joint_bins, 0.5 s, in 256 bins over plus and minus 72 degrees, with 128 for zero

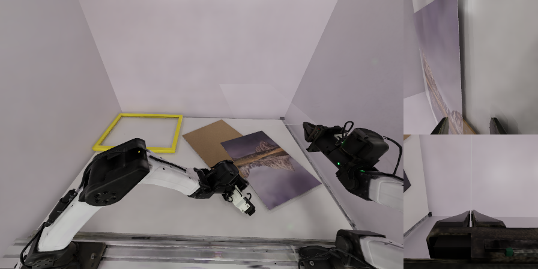R joints -1 59 22 36 -8 91, 360 -383 260, 99 12 -2, 3 -1 100, 1. L joints -67 137 88 14 0 90, 238 -168 27, 32 -75 -58, -23 54 -81, 40. Camera -89 6 590, 76 0 -66, 2 -100 1

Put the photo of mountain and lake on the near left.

128 128 128 128 128 128 0 128 132 127 134 128 128 111
